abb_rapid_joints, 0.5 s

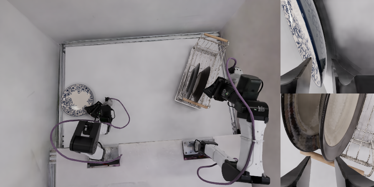R joints -10 78 86 -64 -17 13, 313 -295 293, 57 20 -80, -19 -92 -36, 31. L joints -13 110 19 48 -50 54, 292 396 21, 60 65 -46, -32 -33 -89, 24. Camera 194 55 1031, 17 -1 -98, -7 -100 0
T_ROB_R: MoveAbsJ [-9.7,78.4,86.3,-64.0,-17.5,13.2], vmax, fine, tool0;
T_ROB_R: g_MoveTo 31.1;
T_ROB_L: MoveAbsJ [-12.5,110.0,18.7,47.8,-50.1,54.0], vmax, fine, tool0;
T_ROB_L: g_MoveTo 24.0;

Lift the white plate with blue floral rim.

T_ROB_R: g_MoveTo 31.3;
T_ROB_L: MoveAbsJ [-12.6,109.6,18.5,47.7,-50.2,53.8], vmax, fine, tool0;
T_ROB_L: g_MoveTo 0.0;
